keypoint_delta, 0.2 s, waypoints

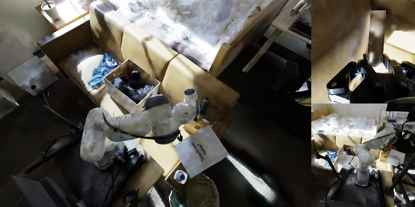R 333 1175 458, 33 92 -20, -38 -6 -92, 42. Camera 1056, 0 89 45, 100 0 0

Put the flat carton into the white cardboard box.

R504511502486497462517502537
